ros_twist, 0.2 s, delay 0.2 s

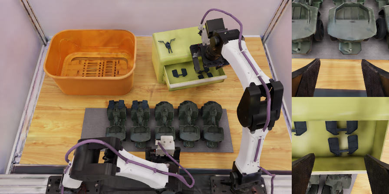R 442 -216 159, 41 6 -91, 19 -98 2, 81. L 117 -23 60, 91 1 -41, 1 -100 -1, 69. Camera -183 21 969, 51 2 -86, 1 -100 -1

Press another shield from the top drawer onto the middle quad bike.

right_twist: {linear: {x: 0.000, y: -0.002, z: -0.006}, angular: {x: 0.02, y: 0.01, z: 0.00}}
right_gripper: {position: 0.082}
left_twist: {linear: {x: -0.002, y: 0.000, z: -0.001}, angular: {x: 0.00, y: 0.00, z: 0.00}}
left_gripper: {position: 0.069}
